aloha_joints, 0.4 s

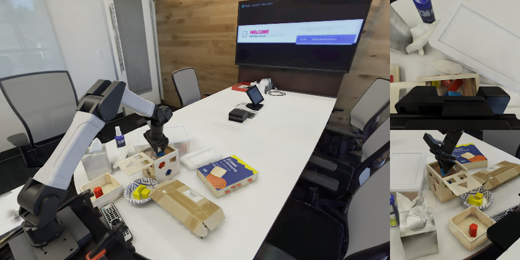R joints 13 143 106 -35 -24 -63, 501 144 121, 20 45 -87, 97 -22 11, 29. Camera -10 -493 640, 70 56 -45, 62 -79 -2
[0.220, 2.491, 1.848, -0.607, -0.410, -1.091, 0.40]

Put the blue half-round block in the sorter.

[0.219, 2.582, 1.831, -0.501, -0.418, -1.090, 0.14]
